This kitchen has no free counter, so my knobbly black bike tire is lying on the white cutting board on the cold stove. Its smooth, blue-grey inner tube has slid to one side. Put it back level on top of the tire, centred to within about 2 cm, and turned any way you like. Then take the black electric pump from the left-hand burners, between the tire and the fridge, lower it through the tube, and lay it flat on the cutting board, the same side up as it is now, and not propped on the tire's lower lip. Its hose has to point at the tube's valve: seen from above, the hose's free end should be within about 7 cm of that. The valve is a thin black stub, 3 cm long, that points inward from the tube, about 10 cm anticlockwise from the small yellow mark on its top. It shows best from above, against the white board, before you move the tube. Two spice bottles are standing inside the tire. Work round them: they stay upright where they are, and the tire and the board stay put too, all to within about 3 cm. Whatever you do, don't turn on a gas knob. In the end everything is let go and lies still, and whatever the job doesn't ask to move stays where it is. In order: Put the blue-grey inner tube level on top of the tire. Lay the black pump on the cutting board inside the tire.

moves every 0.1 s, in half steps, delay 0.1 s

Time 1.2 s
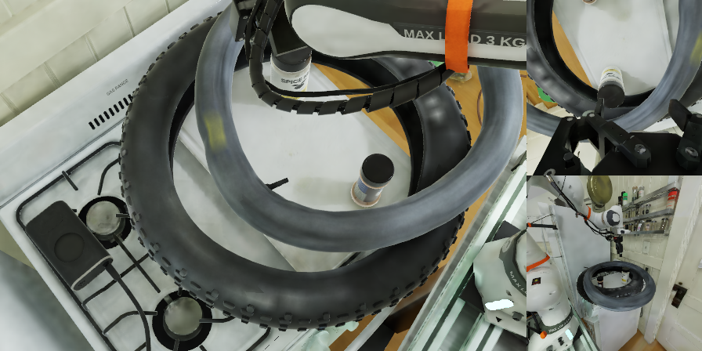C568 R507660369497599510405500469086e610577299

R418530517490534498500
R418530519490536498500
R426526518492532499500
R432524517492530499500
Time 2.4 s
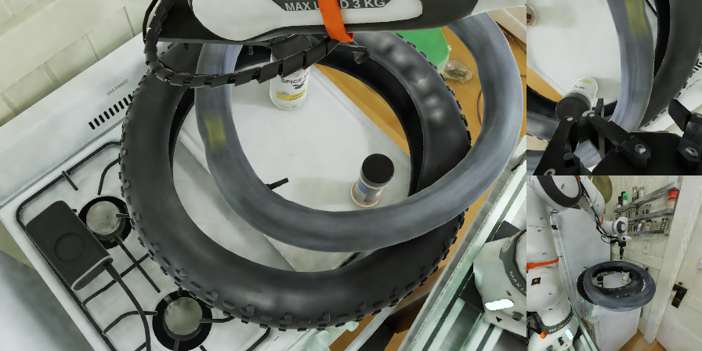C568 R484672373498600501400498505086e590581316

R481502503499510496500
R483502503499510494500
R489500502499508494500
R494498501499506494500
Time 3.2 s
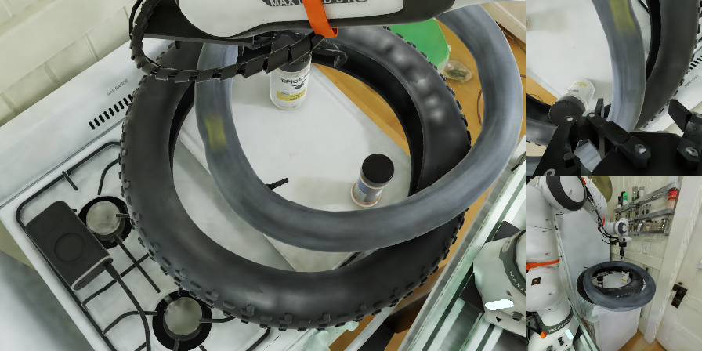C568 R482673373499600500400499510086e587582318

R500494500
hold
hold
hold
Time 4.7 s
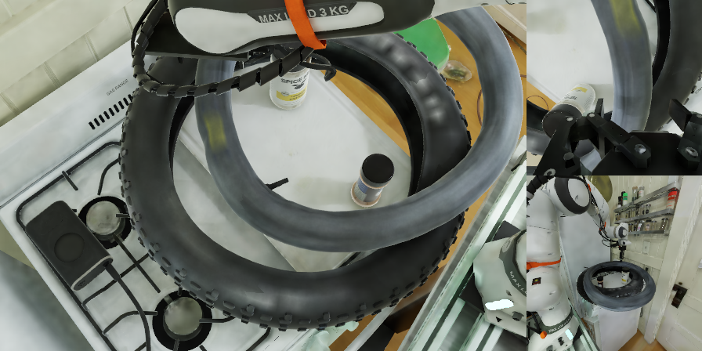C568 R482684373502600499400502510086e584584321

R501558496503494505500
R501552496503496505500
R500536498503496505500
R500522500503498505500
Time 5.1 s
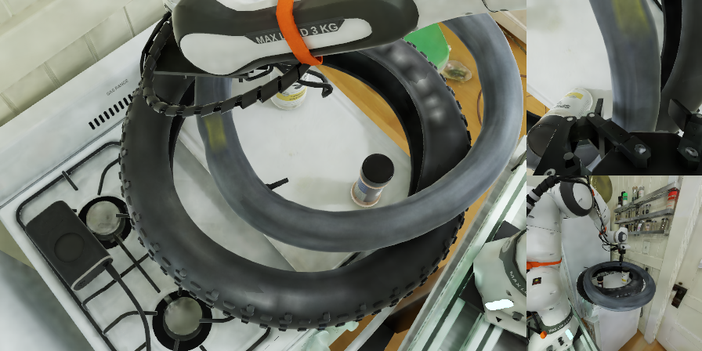C568 R481692372503600499400503508086e582585323

R500510502503498505500
R502504502503498507500
R502504502503498507500
R502504502503498507500
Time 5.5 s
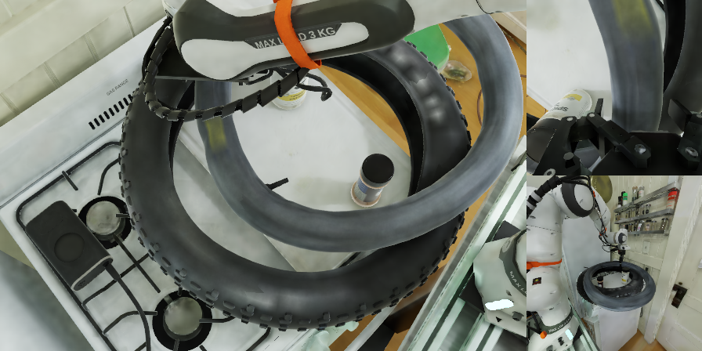C568 R481693372502600499400502508086e581585323

R504504501501498504460
R508500499502498502460
R508496499500498502460
R508494501500498500460
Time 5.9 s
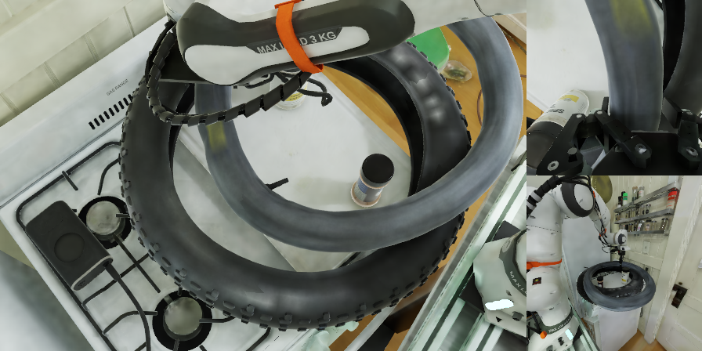C568 R481694372501600500400501508068e582585323

R502492502500500502460
R498496502500500502460
R500498502500500500460
R500498502498500500460
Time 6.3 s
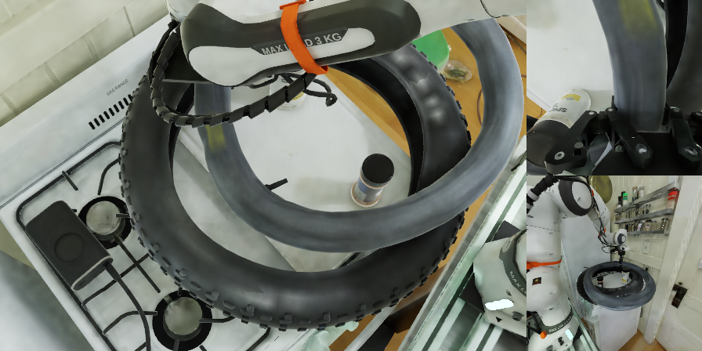C568 R482693372500600500400500507052e582585322

R500498502498500500460
R500498500
R500500500
hold
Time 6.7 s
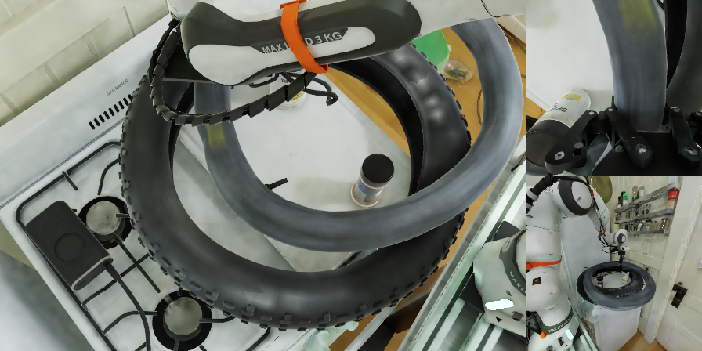C568 R482693372500600500400500507052e583585322

hold
R500482500
R500462500499500496490
R500444500497500493490
R500430498498500489490
R503442494497500491490
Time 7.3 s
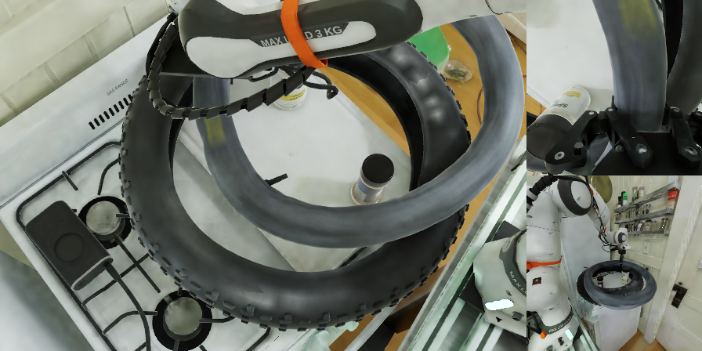C568 R481689373501600500400501507052e583585322

R503462492497500491490
R504480490497502493490
R504490488497502493490
R504492488497502493490
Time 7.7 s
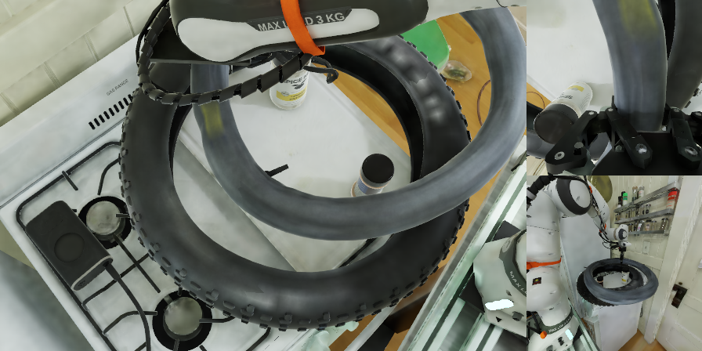C568 R481685374502600500400502506052e583584321

R504492490499502494490
R499494492
R497496493
R496498497
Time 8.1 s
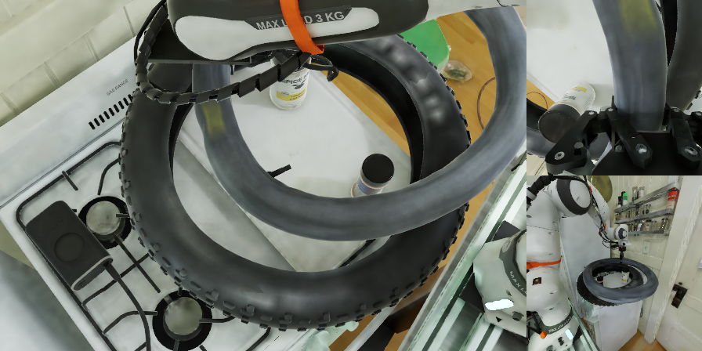C568 R482684372504600499400504506052e583584321

hold
R500502502
R499504504
R499504504
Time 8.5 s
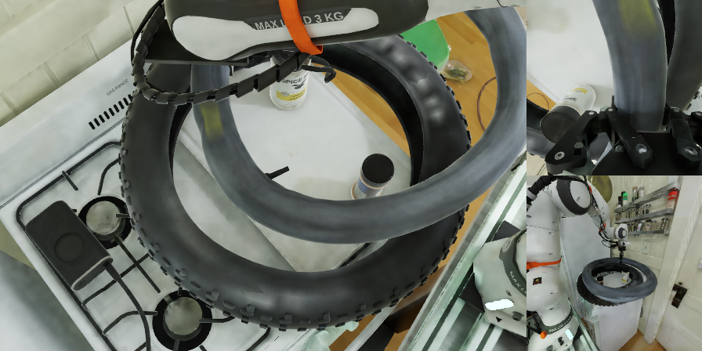C568 R482683372504600499400504507052e583584321

R499504504
R499502504
hold
hold
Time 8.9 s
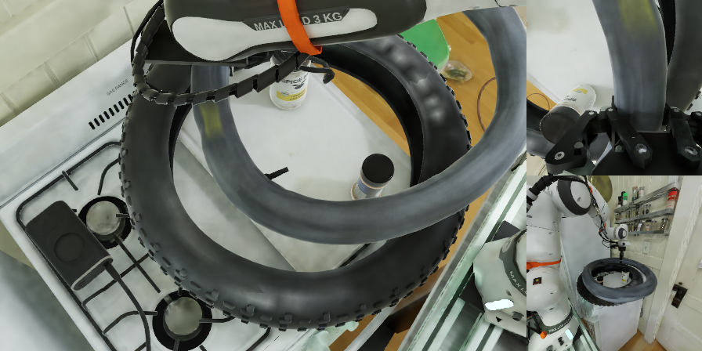C568 R482684372505600499400505508052e583584321

hold
hold
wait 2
R497500483500492502490
R493500466500486502490
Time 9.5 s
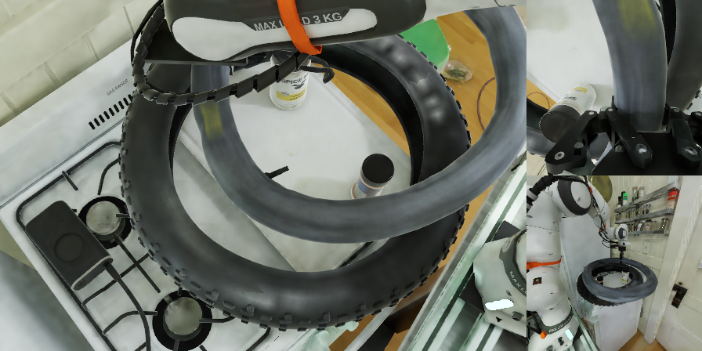C568 R482684372505600499400505507052e583585321

R490500438500474502490
R489502417500466500490
R495502420500466500490
R503500417500462500490
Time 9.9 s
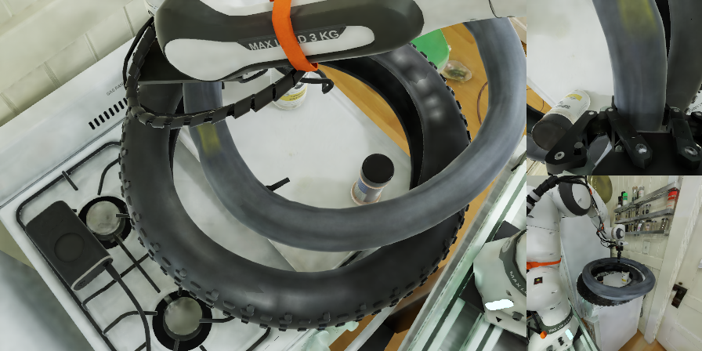C568 R478684364505600499400505498052e582584320

R510498414502460502490
R516494426502462502490
R519494420502460502490
R522494414501458504490
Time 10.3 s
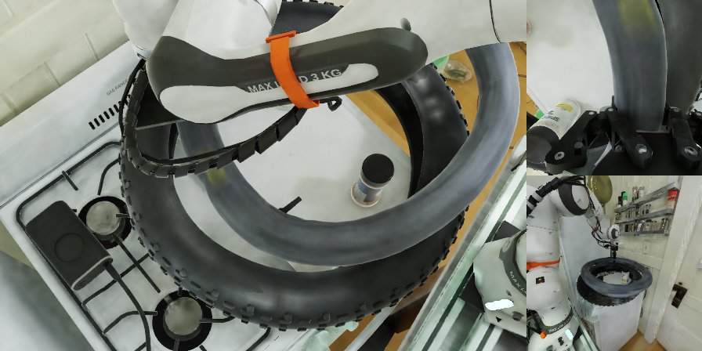C568 R476684351506600499402505480052e582584317

R523496425501462504490
R525496421501460504490
R526496417501458506490
R524498429501464506490
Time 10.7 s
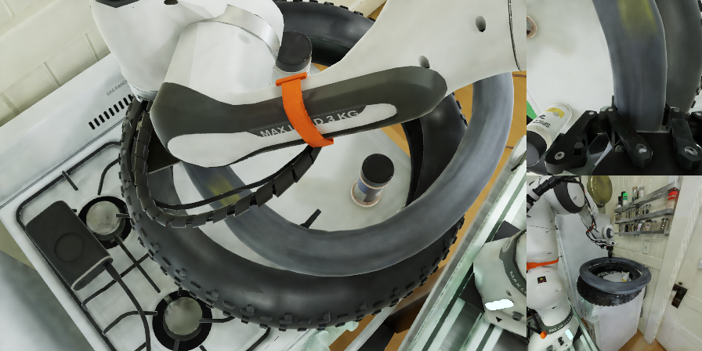C568 R477684337507600501409507460052e585582312

R529498424499462506490
R533498420499458506490
R531498434499464506490
R536496431499460508490
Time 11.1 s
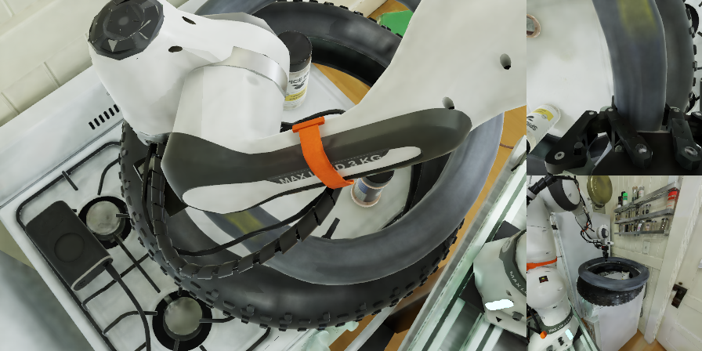C568 R479684327507600502416507446052e587581308

R541496426499458508490
R536496441499464508490
R543496436499462508490
R548496433499458508490
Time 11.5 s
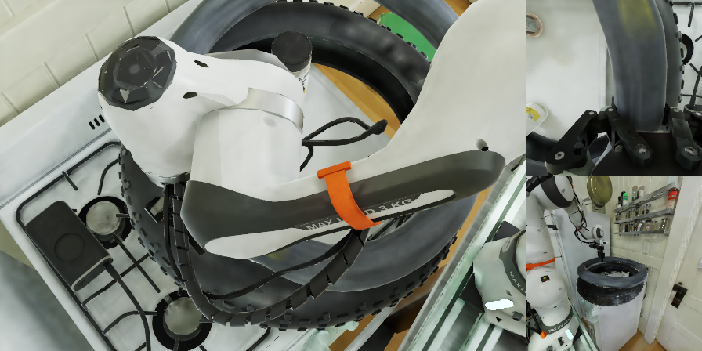C568 R482684316507600503428507431052e591579304

R541498450499466508490
R547498447499462508490
R552498444499458508490
R558502443499452508490
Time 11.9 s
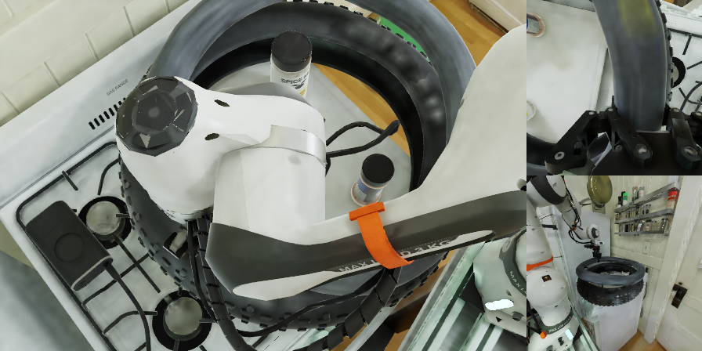C568 R487684307507600503441506419052e596578300

R560502445498454510490
R552502458500462510490
R543510475500470510490
R533518485500478510490
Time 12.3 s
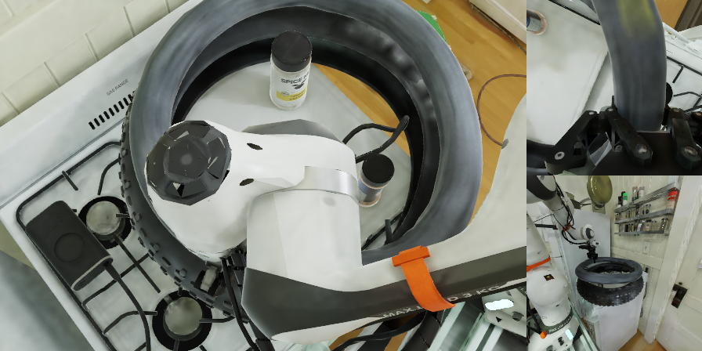C568 R494685298507600503459506409052e602578296

R524524492498482510490
R519524495498486510490
R512516498499490508490
R508512499499492508490
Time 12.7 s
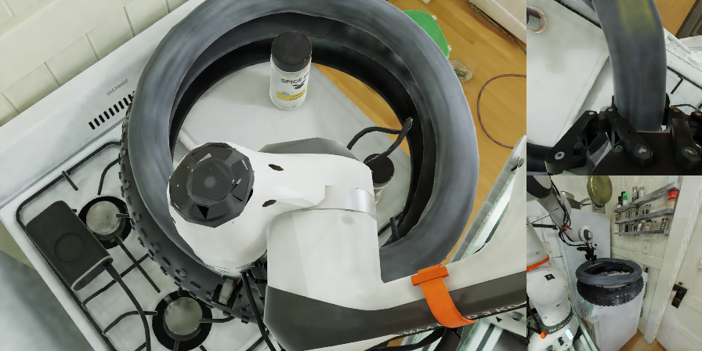C568 R497689296506600504466506406052e605577295

R507514497499492508490
R505518497498494510490
R505520497498494510490
R504520499499494508490
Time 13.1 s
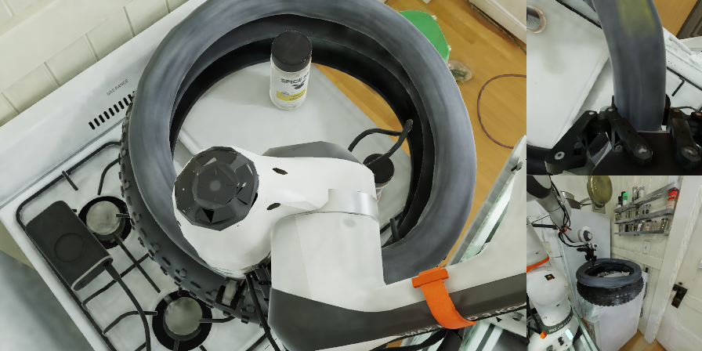C568 R498690296506600504467506406052e605577295

R502514498499494508490
R502510498499494508490
R500508498499494508490
R500506498499494508490
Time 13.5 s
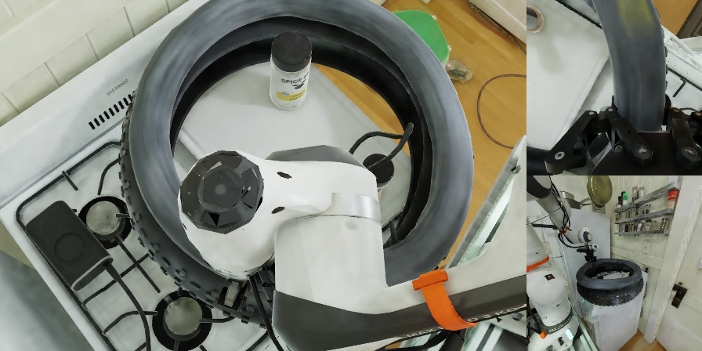C568 R498691296505600504467506406052e605577295

R500504498499494508490
R500504498499494508490
R500502498499494506535
R500502500497494506535
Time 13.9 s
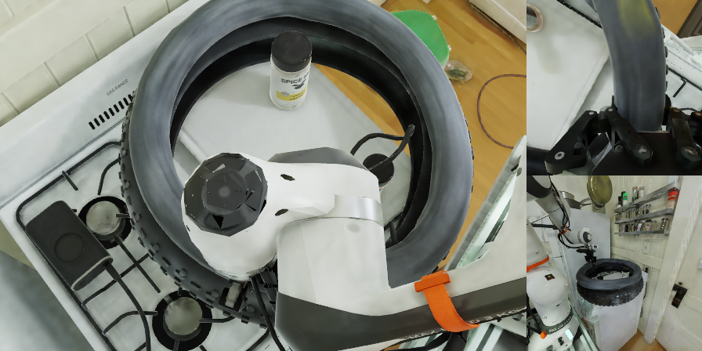C568 R498692296504600505467506406052e605577294

R500502500497496504535
R502500500498500502527
R504500503498504500518
R504502503498504498509
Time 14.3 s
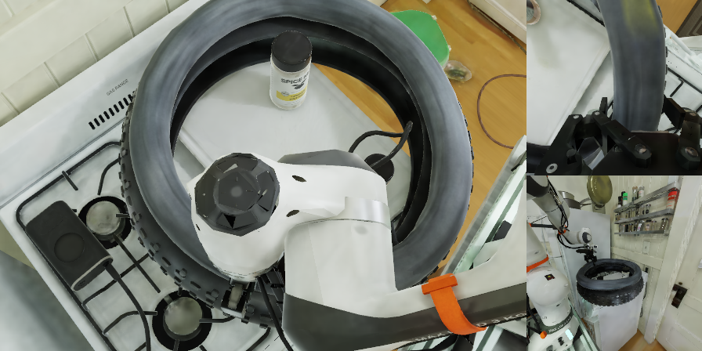C568 R498692296501600504471504404081e607577294

R502502502
R501502504
R501502504
hold
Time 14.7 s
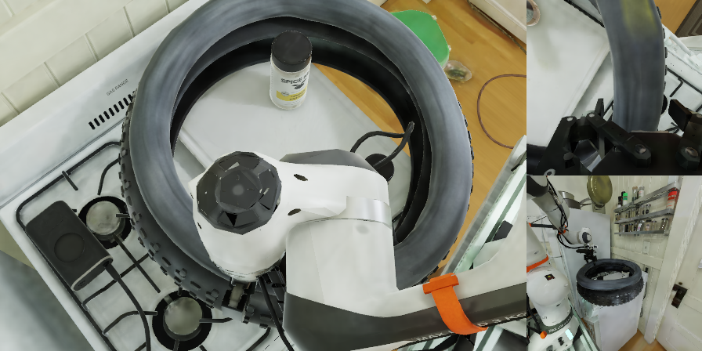C568 R498692296501600503470504405086e607577294

hold
hold
hold
hold
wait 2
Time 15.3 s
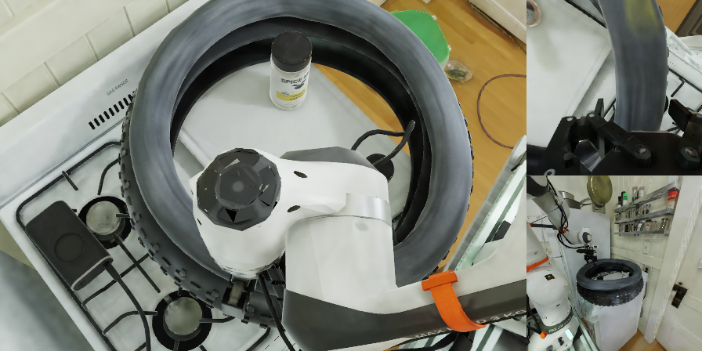C568 R498692296502600503470504405086e607577294

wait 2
R496498497
R496498497
R496498497
R496498497
hold
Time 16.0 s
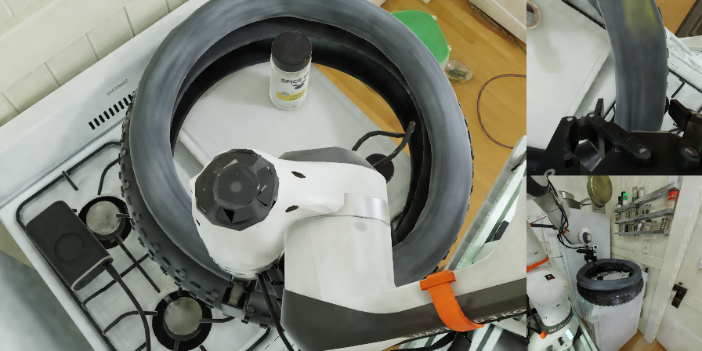C568 R498692296502600503469504405086e606577294

hold
hold
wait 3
R500480500
R500458500
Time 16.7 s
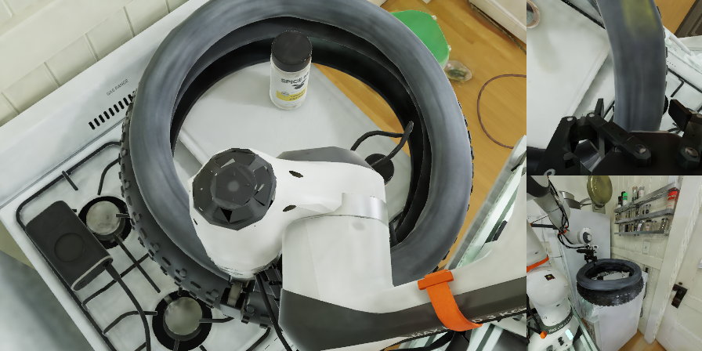C568 R498692296503600503469504405086e606577294

R500416500
R500380502
R476384510501508504500
R453402517499514506500
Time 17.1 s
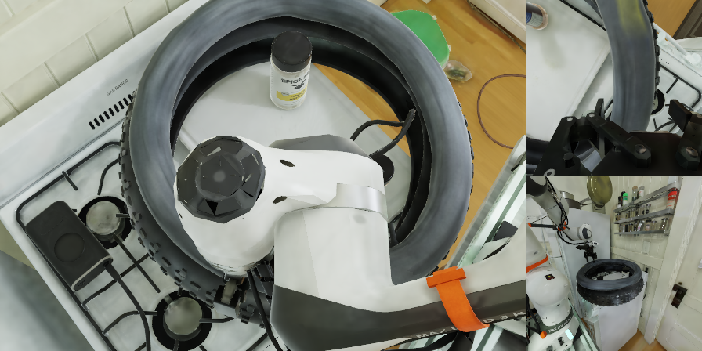C568 R497682295504600504469505405086e608577293

R438432520499516504500
R423466526498520502500
R410490532498522500500
R399504532498522498500
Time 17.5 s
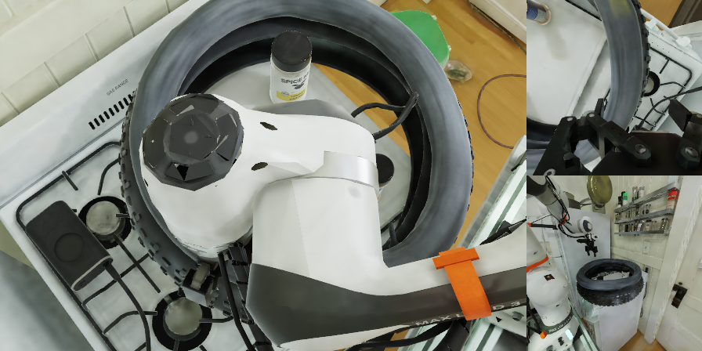C568 R487670297500600503460503409086e604578295

R419510525498516498500
R415508522498516498500
R411504524500518498500
R403500524500522500500
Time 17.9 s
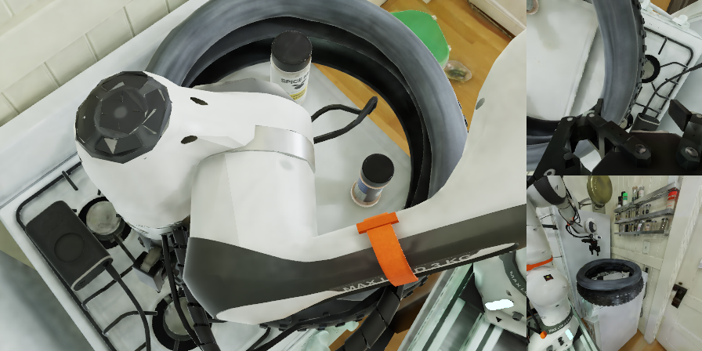C568 R477671300501600502452502412086e594579300

R422500520500516500500
R420502519498518500500
R414502520500518498500
R403500523500520500500
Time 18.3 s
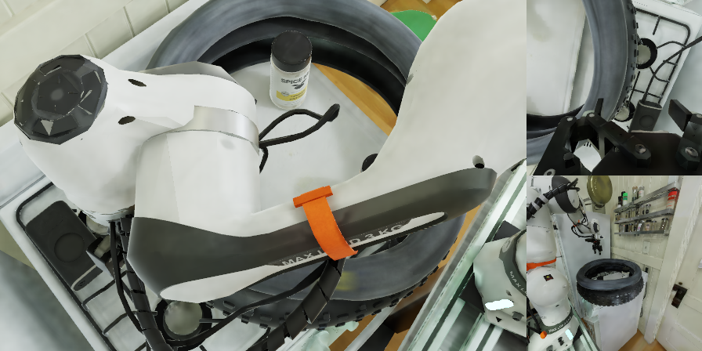C568 R466671303501600501443502418086e584582306

R420502517500516500500
R416506517500516500500
R410506518500518500500
R399502520500520500500
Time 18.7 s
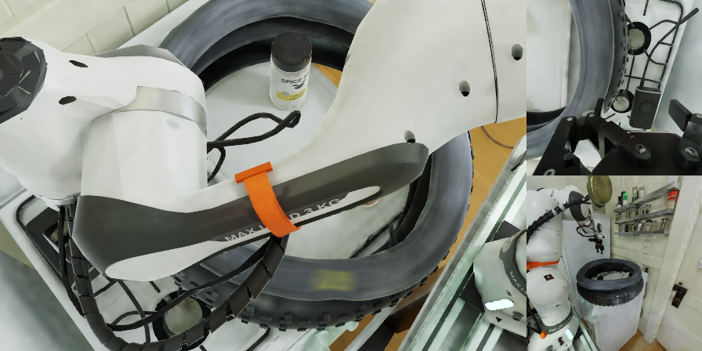C568 R455671306501600501436501423086e573587310

R418504517500516500500
R416516519500516500500
R412526520502518500500
R403532521502520500500
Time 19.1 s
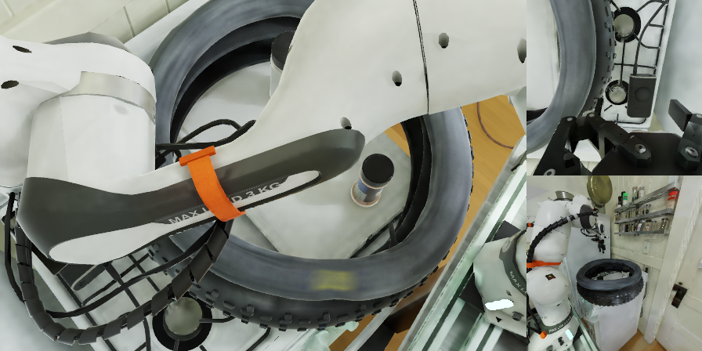C568 R444671308500600500429500430086e563594313

R424526516502514500500
R441544511502510500500
R458552509
R468556509
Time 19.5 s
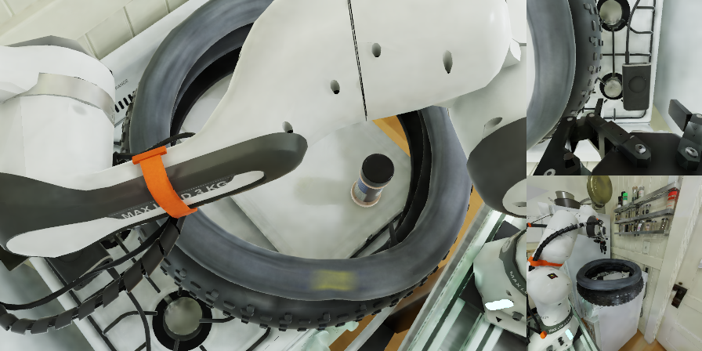C568 R434677310501600499423500436086e554602315

R470552507504502501500
R470544507
R473528506503502505500
R475524506503500507500
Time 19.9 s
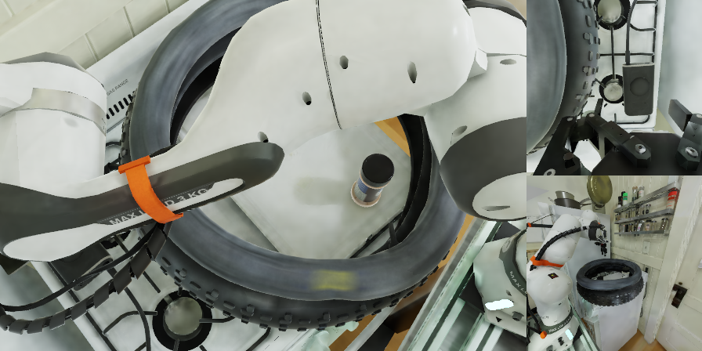C568 R433684311503600498422502437086e551606315

R479520505505500507500
R481520505505500507500
R485522506505500507500
R487524506505498507500
